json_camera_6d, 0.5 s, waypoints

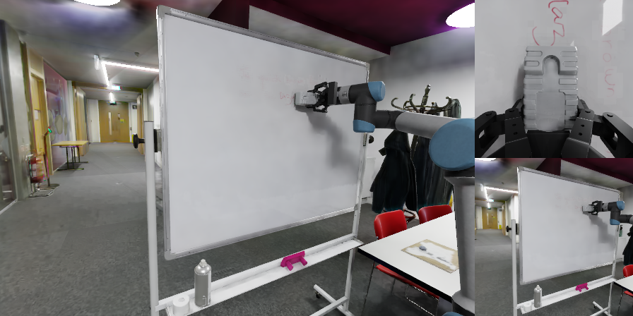R 344 -280 1029, -65 -9 75, 2 -99 -11, 52. Camera 639, 3 -99 -14
{"arm": {"position": [0.344, -0.280, 1.029], "rotation": [-0.756, 0.058, -0.652, 0.017, -0.994, -0.109], "gripper": 0.052}}

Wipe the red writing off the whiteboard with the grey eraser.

{"arm": {"position": [0.308, -0.277, 1.009], "rotation": [-0.740, 0.061, -0.670, 0.017, -0.994, -0.109], "gripper": 0.012}}
